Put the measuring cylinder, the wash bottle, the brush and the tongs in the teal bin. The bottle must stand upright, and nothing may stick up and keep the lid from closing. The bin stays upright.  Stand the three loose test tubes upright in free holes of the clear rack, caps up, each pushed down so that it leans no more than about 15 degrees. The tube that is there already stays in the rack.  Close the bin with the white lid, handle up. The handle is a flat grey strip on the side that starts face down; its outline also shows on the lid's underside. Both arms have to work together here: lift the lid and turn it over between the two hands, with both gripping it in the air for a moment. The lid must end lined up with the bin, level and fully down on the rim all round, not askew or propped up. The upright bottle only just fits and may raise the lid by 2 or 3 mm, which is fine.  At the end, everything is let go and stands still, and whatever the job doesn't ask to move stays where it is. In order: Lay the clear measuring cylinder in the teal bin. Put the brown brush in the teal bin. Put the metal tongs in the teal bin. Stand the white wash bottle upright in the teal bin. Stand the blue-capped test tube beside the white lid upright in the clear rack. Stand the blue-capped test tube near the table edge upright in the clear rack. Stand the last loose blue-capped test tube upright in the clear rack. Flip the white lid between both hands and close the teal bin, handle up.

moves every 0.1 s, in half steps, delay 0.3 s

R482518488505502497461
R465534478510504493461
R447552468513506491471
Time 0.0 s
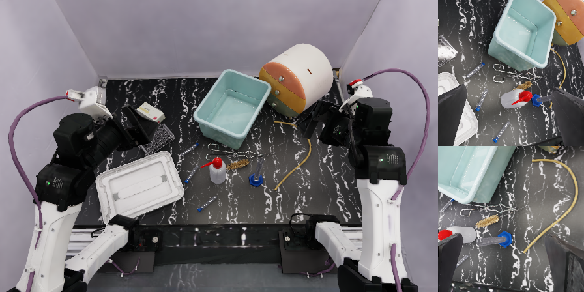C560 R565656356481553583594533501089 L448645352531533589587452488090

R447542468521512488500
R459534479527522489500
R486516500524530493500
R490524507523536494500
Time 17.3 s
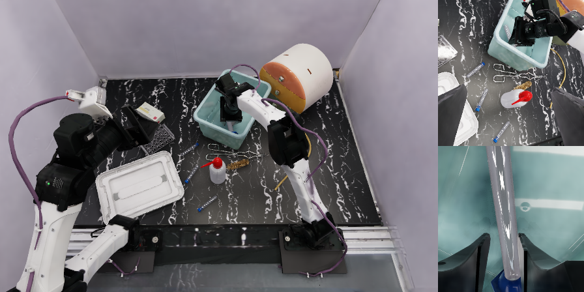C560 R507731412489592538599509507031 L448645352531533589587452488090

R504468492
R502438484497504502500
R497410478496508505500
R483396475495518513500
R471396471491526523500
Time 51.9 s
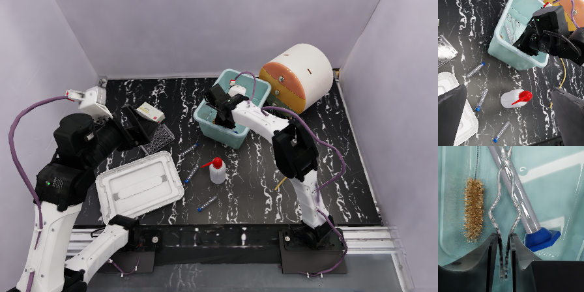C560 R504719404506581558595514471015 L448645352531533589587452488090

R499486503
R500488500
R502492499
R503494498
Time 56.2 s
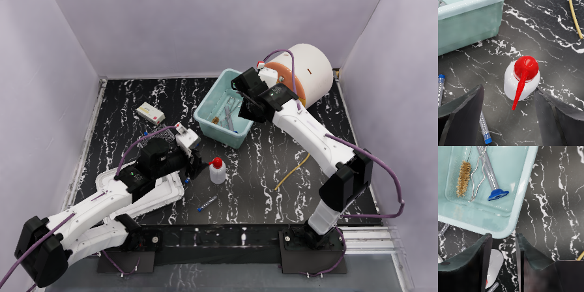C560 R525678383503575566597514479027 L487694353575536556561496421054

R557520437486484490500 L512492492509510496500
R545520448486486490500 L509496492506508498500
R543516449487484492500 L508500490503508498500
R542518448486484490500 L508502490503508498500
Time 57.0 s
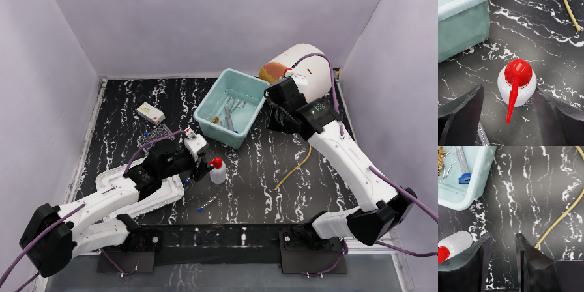C560 R543670368502573568598510486027 L491698352579536550554501416054

R548522443482482488500
R538524453482484491500
R537520451483482492500
R537520451483480492500
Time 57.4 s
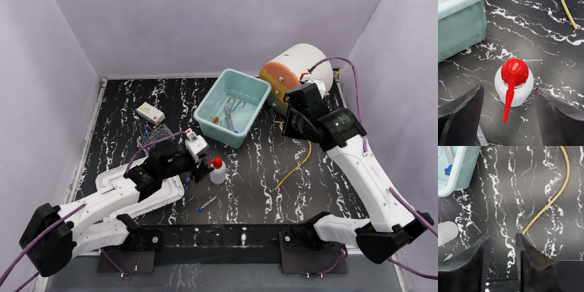C560 R553666360502573569599508488027 L491698351579536549552501415054

R543518449482480491500
R533520456483480492500
R525520462483478492500
R514520471482478495500
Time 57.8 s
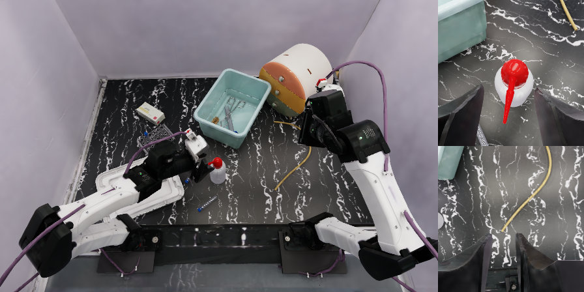C560 R562663352503572569599505490027 L491697351580535549552501415054

R511518478483480497500
R508514483484482498500
R502510489488482501500
R497508495491482501500
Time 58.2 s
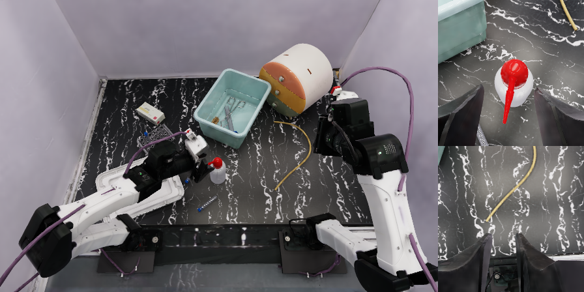C560 R570662345504573568600501493027 L491697351580535549552501415054

R493510497491482501500
R493510500489484502500
R494508502491484504500
R497506502492486503500
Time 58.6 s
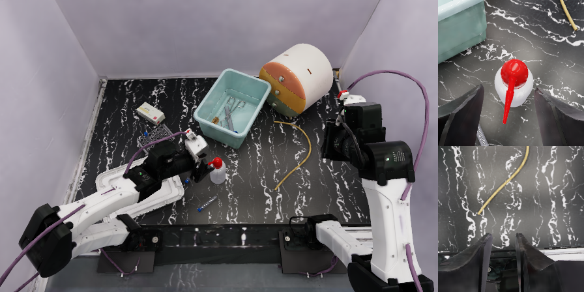C560 R573661341504574567600499495027 L491697351580535549552501415054

R492510506491486504500
R487510509491486504500
R483510514492486506500
R482512517492488506500
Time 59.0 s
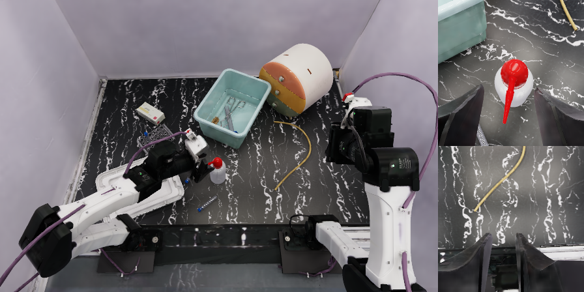C560 R576660338504574568600498496027 L491697351580535549552501415054

R482512517492490506500
R482512517492490506500
R487512516493492504500
R490510514495494503500
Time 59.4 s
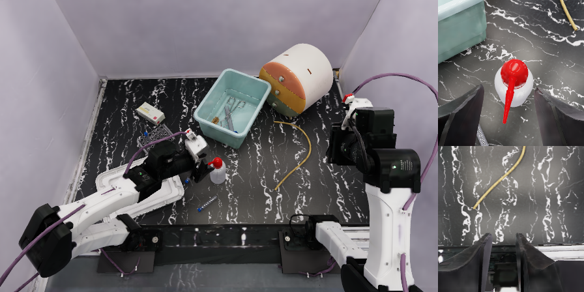C560 R576660338503574567600498498027 L491697351580535549552501415054

R494504509
R498500504
hold
hold
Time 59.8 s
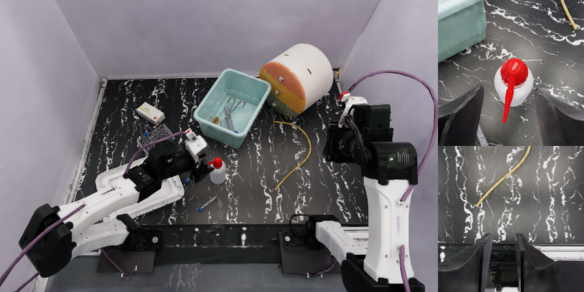C560 R574662339500576564600500501027 L491698351579535549552501415054

hold
L516510502502502499500
L527520501
L528522503500504500500
L527524511
L523520516
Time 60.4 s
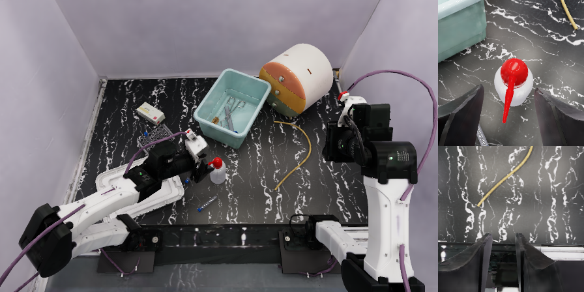C560 R574662340499576564600500502027 L492698351580536549552501415054

L524514518504498495500
L522512514504498495500
L519506514505498494500
L516506513503498493500
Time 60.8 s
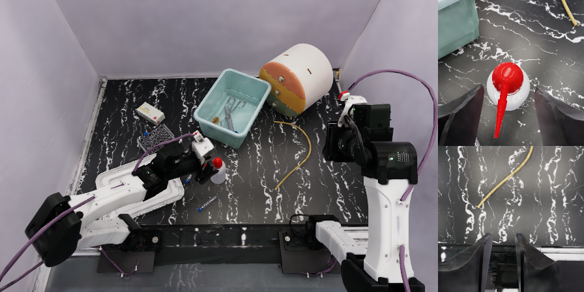C560 R574661340499576565600500502027 L495703352580538547550501414054

L518510512503500493500
L517514510
L514510507
L511506505
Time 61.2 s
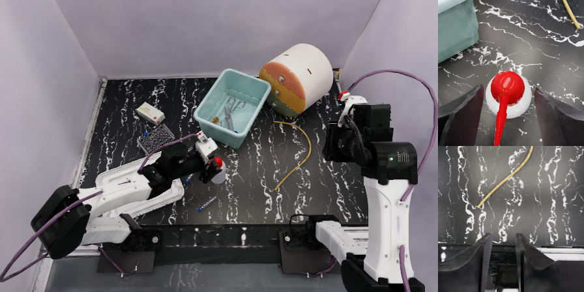C560 R574661340499576565600500502027 L498704353580537548551502414054

L507502503
L504502502
L503504501
L503506501
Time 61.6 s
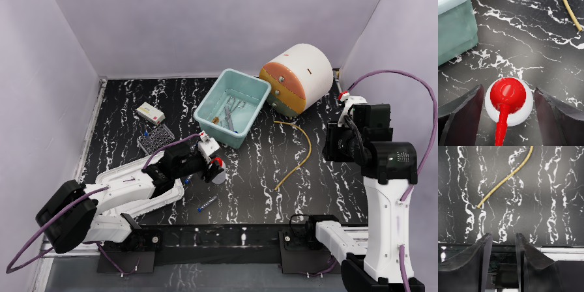C560 R574662340499576565600500502027 L499705354580536547550502414054

L500508500
L499508498
L498508497
L498508497
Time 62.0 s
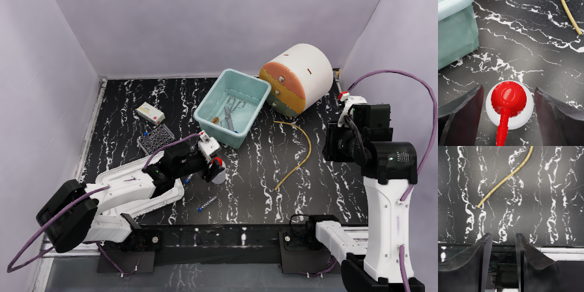C560 R574662340499576565600500502027 L500705355581535548550502414054

L498506497
L499504498
hold
hold
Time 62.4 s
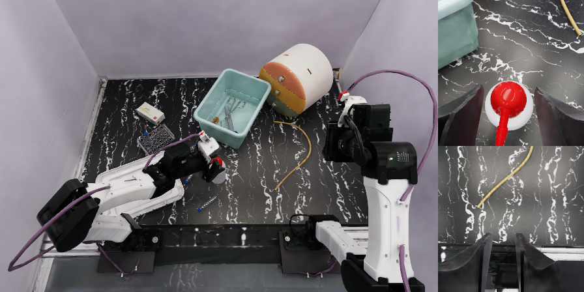C560 R574662340499576565600500502027 L500705355581534548551502414054

hold
L499502498498500501460
L499502498498500501460
L499502498498500501460
L499502498499500503467
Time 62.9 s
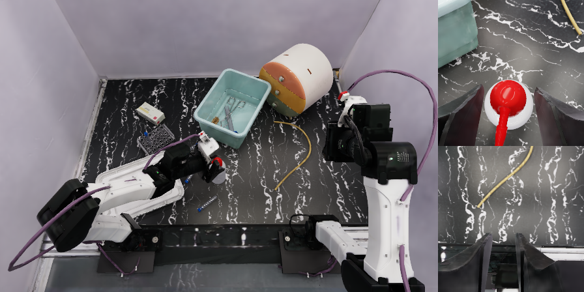C560 R574662340499576565600500502027 L500705354581535548551501414048

L499502498499500503467
L500502500498500501467
hold
hold
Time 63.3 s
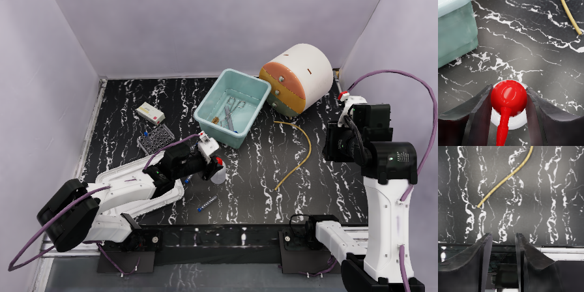C560 R574662340499576565600500502027 L500705354581535548551501414033

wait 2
L499474498
L499446498
L500402507
L505360518502502499490
L510334537502502499490
L508338543498506501490
L502360552495506506490
